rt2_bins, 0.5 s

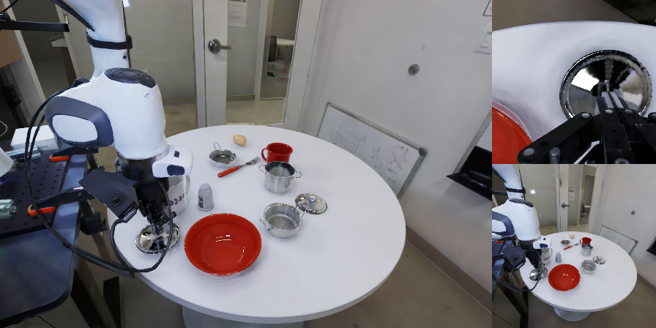R 327 -160 39, -1 0 -100, -48 88 1, 2. Camera 325 -593 469, 38 76 -52, 91 -41 6

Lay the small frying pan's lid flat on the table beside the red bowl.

0 128 128 120 128 128 128 254
